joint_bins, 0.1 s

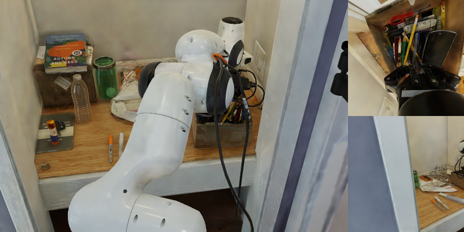R joints -20 58 -6 -60 5 122 -8, 730 -311 88, 6 -2 -100, 28 96 0, 17. Camera -445 -40 961, 78 -5 -62, -7 -100 0

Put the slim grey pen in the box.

130 115 128 115 128 129 127 56
